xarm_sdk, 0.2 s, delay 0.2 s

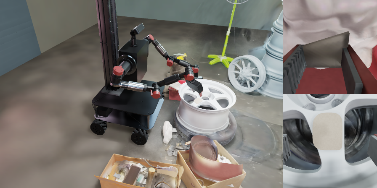R 621 -53 471, 31 36 -88, 77 -64 1, 70. L 597 526 139, 13 3 -99, 96 26 14, 31. Base. Camera 628 -1595 1467, -25 79 -56, 95 31 0
right.set_servo_cartesian([620.7, -53.0, 471.1, 179.4, -28.2, 50.3])
right.set_gripper_position(850)
left.set_servo_cartesian([596.5, 526.1, 138.7, 172.0, 0.1, 105.2])
left.set_gripper_position(373)
base.move(0.0, 0.0, 0.0)

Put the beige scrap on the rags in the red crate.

right.set_servo_cartesian([620.7, -53.0, 471.2, 179.3, -28.3, 50.3])
left.set_servo_cartesian([596.5, 526.1, 138.7, 172.1, 0.1, 105.2])
left.set_gripper_position(608)
